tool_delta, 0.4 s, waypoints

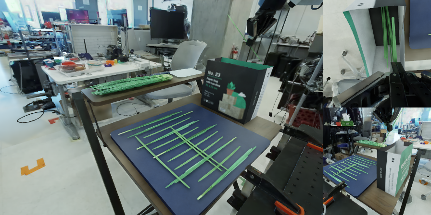R 330 46 637, -8 95 32, -86 10 -51, 5. Camera 361, 2 46 89, 100 -4 0

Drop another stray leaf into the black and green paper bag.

R503483552501490497495
